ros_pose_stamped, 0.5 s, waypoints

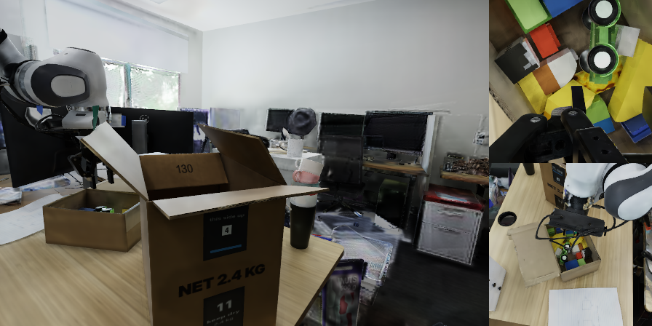R 472 138 161, 11 8 -99, 99 -4 11, 44. Camera 136 -593 382, 80 57 -20, 59 -81 5
pose: {position: {x: 0.4718, y: 0.1379, z: 0.1614}, orientation: {x: 0.716, y: 0.694, z: 0.068, w: 0.008}}
gripper: {position: 0.0441}

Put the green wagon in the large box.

pose: {position: {x: 0.4755, y: 0.1396, z: 0.1582}, orientation: {x: 0.717, y: 0.694, z: 0.068, w: 0.008}}
gripper: {position: 0.0444}
